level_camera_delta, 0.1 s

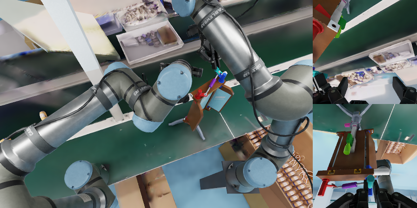R 227 546 457, 31 74 -60, 87 3 49, 13. L 87 533 436, 16 70 69, -98 2 21, 88. Camera 1008, -2 89 46, 100 2 0

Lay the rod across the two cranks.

R501500498500500500487 L500500500500500500500
